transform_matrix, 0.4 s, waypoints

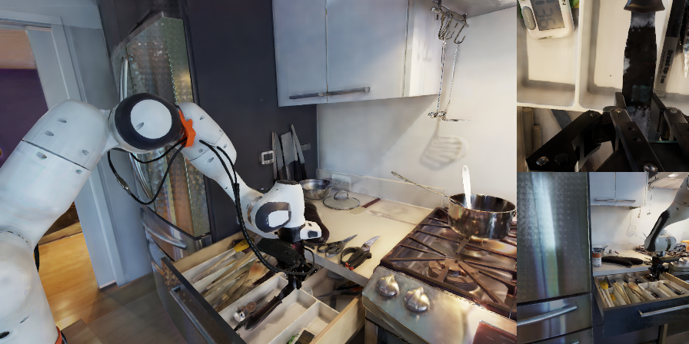R 605 -184 -55, -1 -2 -100, 13 99 -2, 27. Camera 1 -564 506, 75 61 -25, 62 -78 -8
matrix: -0.992 0.126 -0.005 0.605 0.126 0.992 -0.021 -0.184 0.003 -0.021 -1.000 -0.055; gripper: 0.027

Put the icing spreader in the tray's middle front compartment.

matrix: -0.982 0.183 0.047 0.593 0.182 0.983 -0.008 -0.221 -0.048 0.000 -0.999 -0.069; gripper: 0.000
